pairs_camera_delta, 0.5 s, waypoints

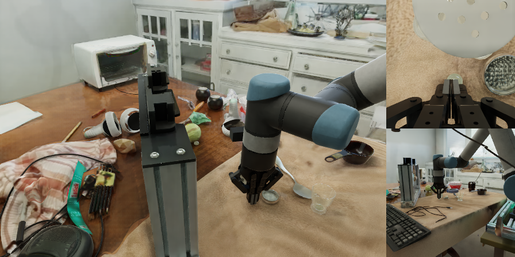R 146 167 641, 1 86 50, 99 -9 12, 1. Camera 498, -2 -86 -51

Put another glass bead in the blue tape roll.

position x=-4 y=+2 z=-4 rotation rx=-0.1 ry=+0.1 rz=+0.0 grip=-1
